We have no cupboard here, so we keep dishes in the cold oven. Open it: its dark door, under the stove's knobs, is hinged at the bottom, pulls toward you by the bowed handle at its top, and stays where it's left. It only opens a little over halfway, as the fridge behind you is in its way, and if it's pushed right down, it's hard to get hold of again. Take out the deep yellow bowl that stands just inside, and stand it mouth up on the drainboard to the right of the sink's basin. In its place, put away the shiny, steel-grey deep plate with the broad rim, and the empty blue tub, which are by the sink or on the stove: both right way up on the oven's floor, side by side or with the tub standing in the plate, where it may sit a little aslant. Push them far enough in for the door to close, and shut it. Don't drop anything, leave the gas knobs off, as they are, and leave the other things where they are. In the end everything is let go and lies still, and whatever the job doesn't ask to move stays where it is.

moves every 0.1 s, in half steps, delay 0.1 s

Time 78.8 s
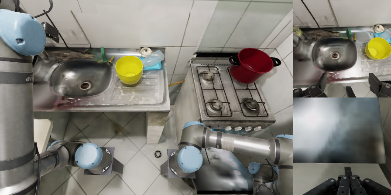C561 R710821226500590456600501501001 L408600366502590544600500497087

R500542483
R500520496
R500506506
R501490520504500500500
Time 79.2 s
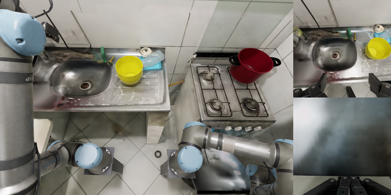C561 R710826224500590457600501501001 L408600366502590544600500497087

R501484526509500499500
R503478533515498499500
R502476535517498500500
R501470543521498501500
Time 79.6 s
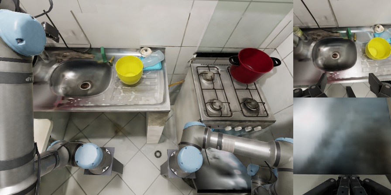C561 R710823228500593463600501501000 L408600366502590544600500497087

R500464551523500500500
R500454568530500500500
R500446581532500499500
R500440592534500500500
